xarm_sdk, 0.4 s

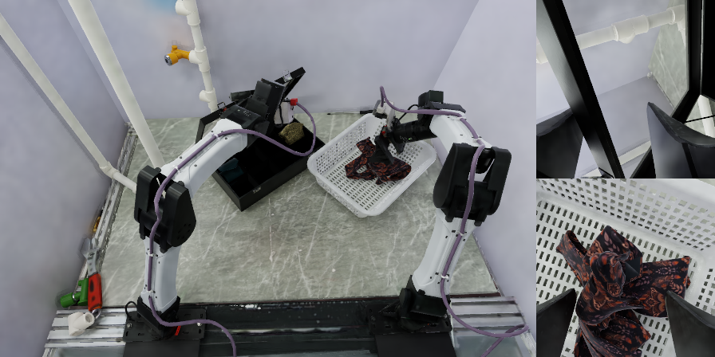R 474 -307 114, 37 64 -67, 88 -48 2, 84. L 513 118 267, 86 20 -46, -46 -7 -89, 56. Camera -141 32 851, 57 0 -82, -2 -100 -2
right.set_servo_cartesian([473.7, -307.4, 113.6, 178.0, -48.0, 62.8])
right.set_gripper_position(811)
left.set_servo_cartesian([513.1, 117.9, 267.1, -117.4, 1.9, -77.7])
left.set_gripper_position(537)

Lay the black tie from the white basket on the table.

right.set_servo_cartesian([469.2, -308.2, 99.1, 180.5, -47.4, 60.9])
right.set_gripper_position(471)
left.set_servo_cartesian([464.0, 79.8, 225.3, -116.2, 0.7, -80.2])
left.set_gripper_position(431)
